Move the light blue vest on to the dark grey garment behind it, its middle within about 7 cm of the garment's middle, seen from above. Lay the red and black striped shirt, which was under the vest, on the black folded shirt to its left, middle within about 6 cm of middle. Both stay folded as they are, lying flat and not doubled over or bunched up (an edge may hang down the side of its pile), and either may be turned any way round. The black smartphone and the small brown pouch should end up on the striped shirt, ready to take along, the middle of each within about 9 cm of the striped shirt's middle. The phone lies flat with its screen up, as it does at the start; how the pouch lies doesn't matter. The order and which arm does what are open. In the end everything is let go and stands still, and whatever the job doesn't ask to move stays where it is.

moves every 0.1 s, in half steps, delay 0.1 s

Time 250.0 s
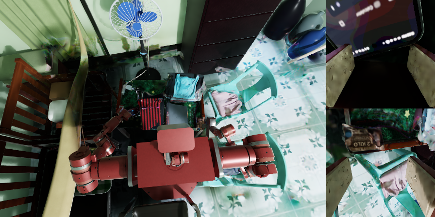C569 R583814337500588548501452588051e624771247 L402862370480597516495515401049e399758297

hold
hold
hold
hold
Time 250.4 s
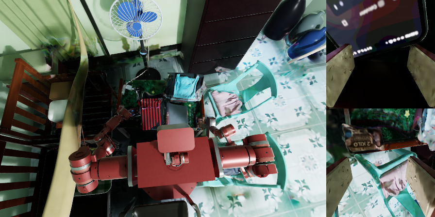C569 R583814337500588548501452588051e624771247 L402862370480597516495515401049e400757298

L500502500494502500500
L502504500490504501500
L504504502
L502504502
L502504496500494498500
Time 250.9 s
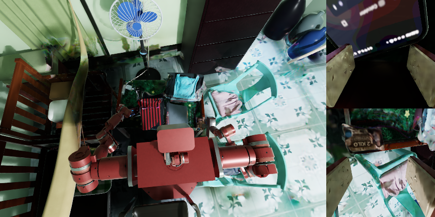C569 R583814337500588548501452588051e624771247 L402862371479597512493511401048e404756301

L503502492500488498500
L503502492498488498500
L503502492498490498500
L502502494500494500500
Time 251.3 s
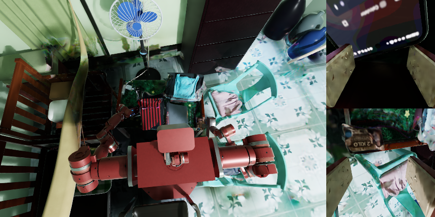C569 R583814337500588548501452588051e624771247 L402862371479597511500512401048e404756301

L503502492500494500500
L503502492500492498500
L503502492498490498500
L501502492498490498500
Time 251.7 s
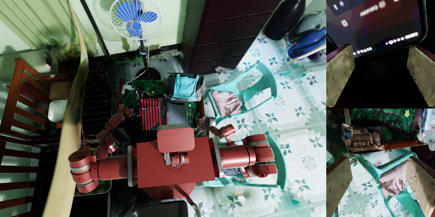C569 R583814337500588548501452588051e624771247 L403862370479597511505512401048e404756301

L501502490500490498500
L501502492
L500502494498494500500
L500502494498492500500
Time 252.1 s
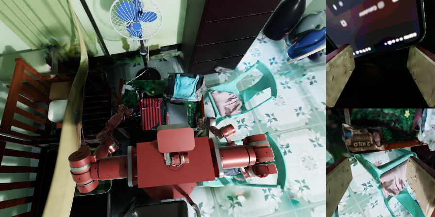C569 R583814337500588548501452588051e624771247 L404862369480597510510512401048e404756301

L503502492500490498500
L501502492500490498500
L501502492498490498500
L500502494498494500500
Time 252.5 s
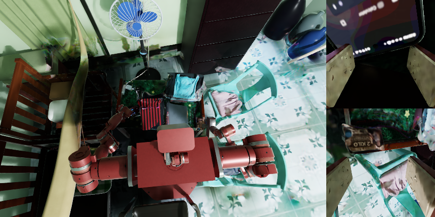C569 R583814337500588548501452588051e624771247 L404862369480598509516512402048e404756301

L500502494
L500502496
L500502496
L500502496
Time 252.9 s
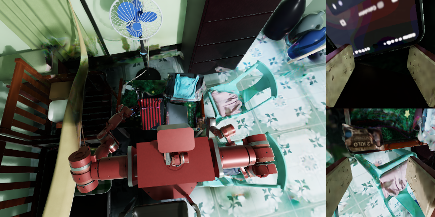C569 R583814337500588548501452588051e624771247 L404862368480598508518512402048e405756301

L500502496
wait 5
L500502496
hold
hold
L500502494500488498500
L503502488502476498500
L503502490500484498500
L501502490500486498500
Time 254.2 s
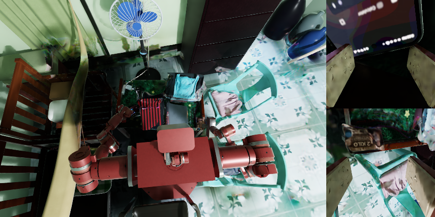C569 R583814337500588548501452588051e624771247 L404862367480598507527512405048e405756301

L503502490500480498500
L503502492500486500500
L501502492500484500495
L503502490500480498495
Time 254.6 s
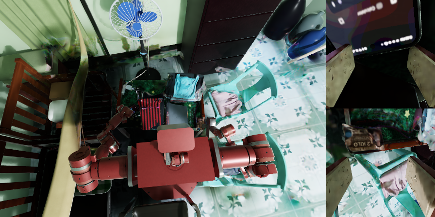C569 R583814337500588548501452588051e624771247 L405862366480598506538513408048e405756300

L503502492500484498495
L503502492500486498504
L503502492502482498500
L503502492500484500500
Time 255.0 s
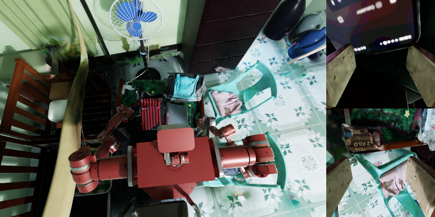C569 R583814337500588548501452588051e624771247 L405862365481598504550513415045e405757300

L500502494500490500500
L502502494500488498500
L502502494500486498500
L502502494500486498500
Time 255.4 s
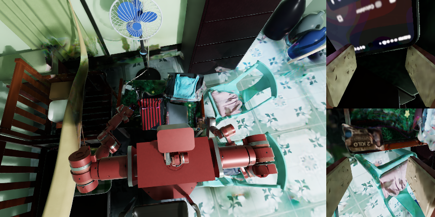C569 R583814337500588548501452588051e624771247 L406862364481598503558514419045e406757300

L503502492500488500500
L503502492500488500500
L503502492500486498500
L503502492500486498500
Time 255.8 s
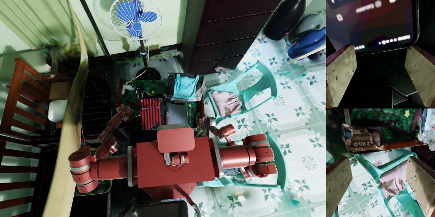C569 R583814337500588548501452588051e624771247 L406862364482598502565514425044e406757300

L503502492500488498500
L502502494500492500500
L500502494
L500502496
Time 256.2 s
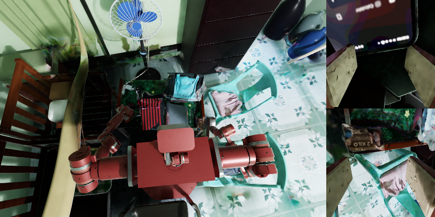C569 R583814337500588548501452588051e624771247 L407862363482598502569514429044e406757300

hold
hold
L500502494500490498500
L505502490500482498500
L505502486500480498500
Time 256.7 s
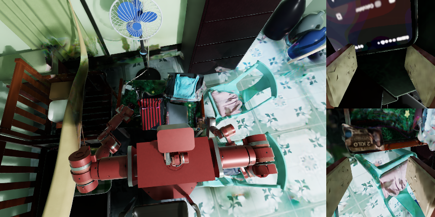C569 R583814337500588548501452588051e624771247 L407862363482598501572514433044e406757299

L503502490500488500500
L503502492500490500500
L503502490500486498500
L503502490500484498500
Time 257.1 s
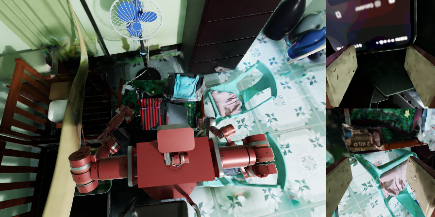C569 R583814337500588548501452588051e624771247 L408862361483599500580514442043e405758299

L503502490500486500500
L503502492500488500500
L503502492500488498500
L503502492500486498500
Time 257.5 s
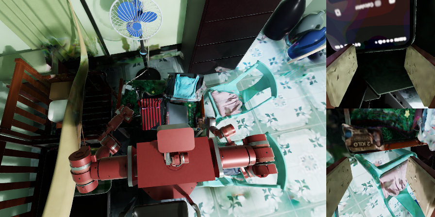C569 R583814337500588548501452588051e624771247 L408862360484599499585514450043e405758298

L503502492500486500500
L503502492500490500500
L503502492500490500500
L503502492500486500500
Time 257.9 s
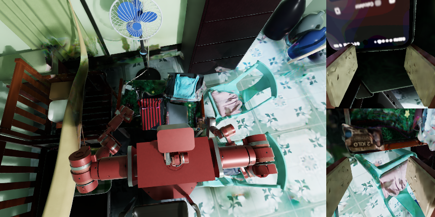C569 R583814337500588548501452588051e624771247 L409862359484599499589514456043e405759298

L503502492500484498500
L502502494500484498500
L505502492500482500500
L503502492500480500500
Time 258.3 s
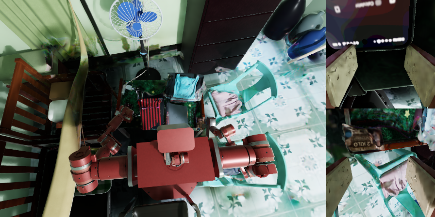C569 R583814337500588548501452588051e624771247 L409862358485599498594514469043e405759297

L503502492500482498500
L502502494500488498500
L502502496
hold
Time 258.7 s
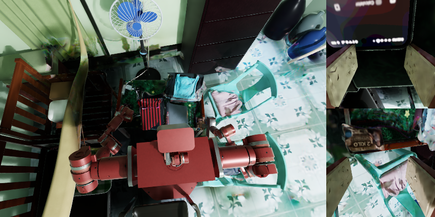C569 R583814337500588548501452588051e624771247 L410862358486599497596513476043e405759297

L500502496
L500502496
L500502496
L500502496
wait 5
L500502496
hold
L501502486500500500514
L500502476
L498502470498500500490
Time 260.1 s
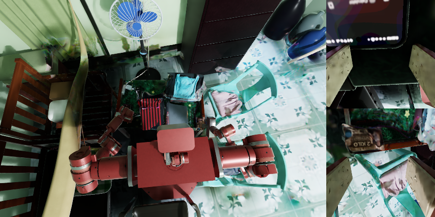C569 R583814337500588548501452588051e624771247 L410862356486599497596513476054e404760295

L498502470498500500486
L500500500500500500494
L500500500
L502494506
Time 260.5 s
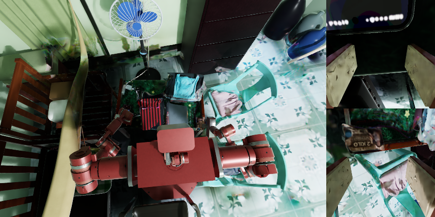C569 R583814337500588548501452588051e624771247 L409863353486599496596513477044e402762292

hold
hold
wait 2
L500490500
L500476500
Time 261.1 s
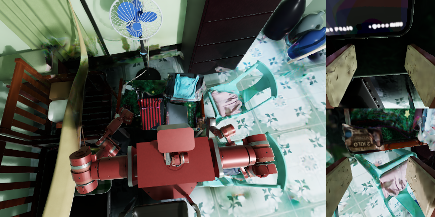C569 R583814337500588548501452588051e624771247 L410862353486599496596513477044e402761292

L500484500
L496496504500516500500
L495498510500532498500
L493498511500536498500
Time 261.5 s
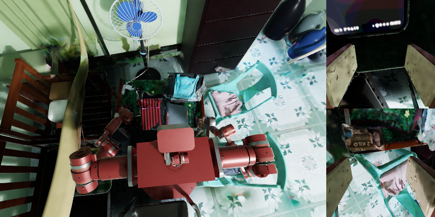C569 R583814337500588548501452588051e624771247 L409859353486599497594513469044e400761292

L495498512498536498500
L495498510498536498500
L495498512500534500500
L493500511500534500505
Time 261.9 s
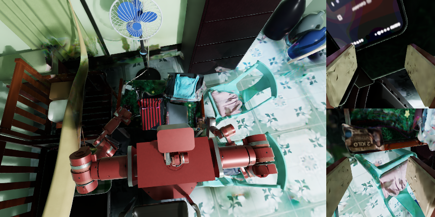C569 R583814337500588548501452588051e624771247 L407859355486599500580511442044e397760292

L495500512498536498505
L495500512498536498508
L495500512498534498506
L495500512498534498508
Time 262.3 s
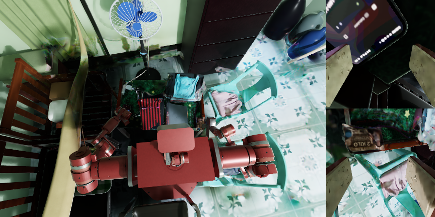C569 R583814337500588548501452588051e624771247 L408859358489599502561509421054e395759293

L495500512500534498506
L497500508500520500500
L498500506500518500506
L497500508500524498506
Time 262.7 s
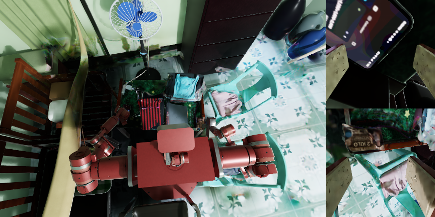C569 R583814337500588548501452588051e624771247 L407859360490599504544508411064e394758294

L497502508500520500500
L497502508498520500507
L498502506498520498507
L497500508500518498500
